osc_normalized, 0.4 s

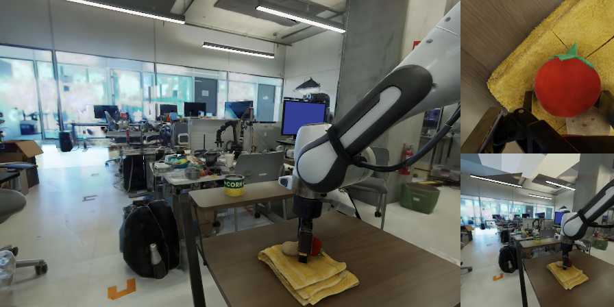R 692 124 25, -1 0 -100, -75 66 0, 72. Camera 270 535 395, 90 -40 -18, -40 -92 3

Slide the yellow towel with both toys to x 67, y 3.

[0.001, -0.001, -0.002, 0.000, 0.000, 0.000, -0.61]
